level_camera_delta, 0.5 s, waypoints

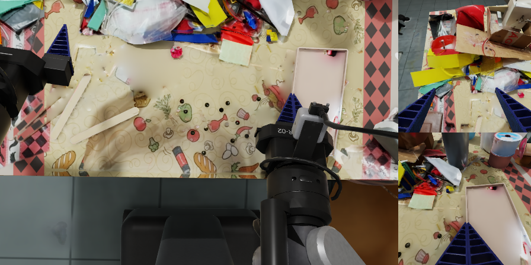R 182 679 46, 10 53 84, 99 0 -12, 2. L -221 538 136, 12 60 79, 99 -1 -15, 103. Camera 715, 3 100 -2, 100 -3 0

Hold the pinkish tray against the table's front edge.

R490498476501480500498 L500500500500500500500
